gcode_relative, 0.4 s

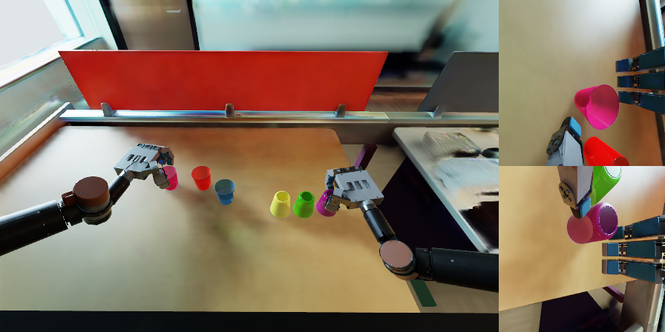R 605 -302 74, 9 -3 -100, -88 46 -9, 40, tips -99 -61 139, -111 -128 142, -72 -125 131, -45 -140 127. L 702 343 84, 6 1 -100, 93 36 6, 92, tips -102 50 143, -129 161 144, -99 175 142, -67 186 140. Base. Head 0 45. Camera 129 1 721, 71 0 -71, 0 -100 0

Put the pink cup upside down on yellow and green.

T1 G91 G1 X-1.4 Y0.5 Z-3.3 A0.0 B0.0 C0.0 S76.4
T1 M100 (thumb) 0.0 3.7 2.1
T1 M100 (index) -2.8 -4.0 0.9
T1 M100 (middle) -14.0 -22.1 8.8
T1 M100 (ring) -13.5 -23.4 10.0
T2 G91 G1 X5.5 Y1.9 Z-5.0 A0.0 B0.2 C0.0 S43.5
T2 M100 (thumb) 1.3 6.9 -2.9
T2 M100 (index) 14.4 -22.5 -0.9
T2 M100 (middle) 20.8 -35.3 -5.1
T2 M100 (ring) 27.5 -51.5 -17.9
